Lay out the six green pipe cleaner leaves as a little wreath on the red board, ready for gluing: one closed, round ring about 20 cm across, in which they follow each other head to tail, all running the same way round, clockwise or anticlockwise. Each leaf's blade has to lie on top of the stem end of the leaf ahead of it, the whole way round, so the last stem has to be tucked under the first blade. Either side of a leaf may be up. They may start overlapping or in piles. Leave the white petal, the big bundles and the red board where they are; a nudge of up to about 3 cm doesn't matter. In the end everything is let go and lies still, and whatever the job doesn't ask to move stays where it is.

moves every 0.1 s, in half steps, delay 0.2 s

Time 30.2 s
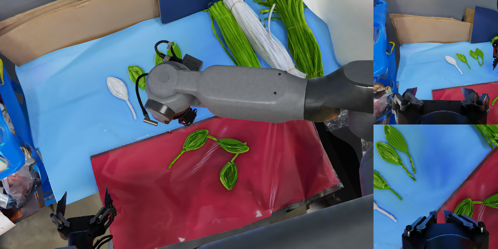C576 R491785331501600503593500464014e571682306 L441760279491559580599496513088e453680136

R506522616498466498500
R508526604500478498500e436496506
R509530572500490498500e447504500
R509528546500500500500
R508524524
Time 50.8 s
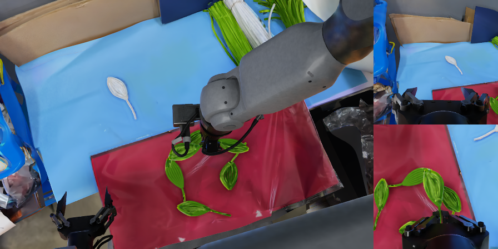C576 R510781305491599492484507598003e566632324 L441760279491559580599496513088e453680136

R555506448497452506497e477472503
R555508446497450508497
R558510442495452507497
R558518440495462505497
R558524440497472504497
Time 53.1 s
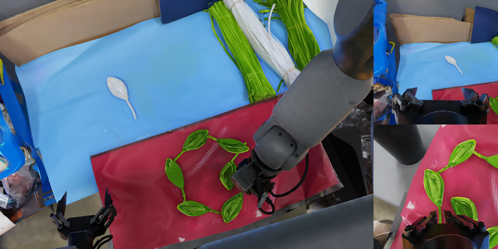C576 R532791282489598481432507573013e564634324 L441760279491559580599496513088e453680136

R495460532503496496500
R485472560508486487500
R478488578513478480500
R469504580515480482500e451500501
R477514571512486486500e476518500
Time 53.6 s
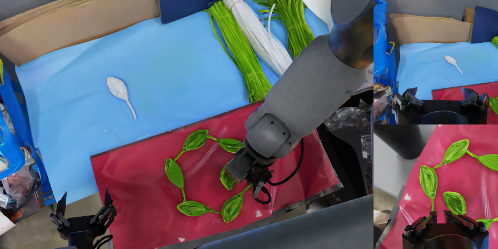C576 R530784291500599485426510567013e560628324 L441760279491559580599496513088e453680136

R485522544505494493500
R487522532503496496500
R498518516
R499516508e524524502
R500508502e528520500
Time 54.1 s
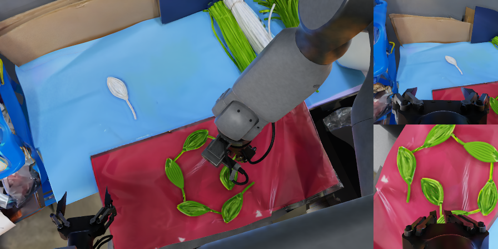C576 R526789303508599491422512562013e553630324 L441760279491559580599496513088e453680136

hold
hold
hold
hold
R502506500
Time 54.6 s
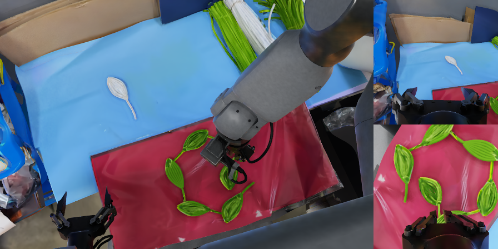C576 R526790303508599491422512561013e555633324 L441760279491559580599496513088e453680136

R502510500
R502514498
R500514498e516520499
R500512498e520520499
R501510496
R500508498
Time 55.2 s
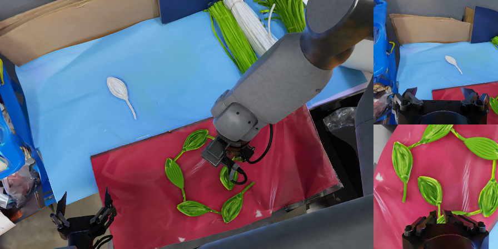C576 R527793303508599491422512561013e556636324 L441760279491559580599496513088e453680136

R500508498
R498506500
R498506500
R498506500e512510498
R498506498e514512498
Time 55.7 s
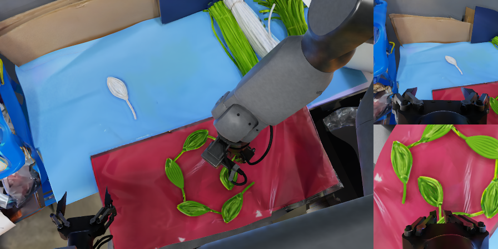C576 R527794303508599491422512562013e558638324 L441760279491559580599496513088e453680136

R500500500
hold
R500498500
R500496500
hold
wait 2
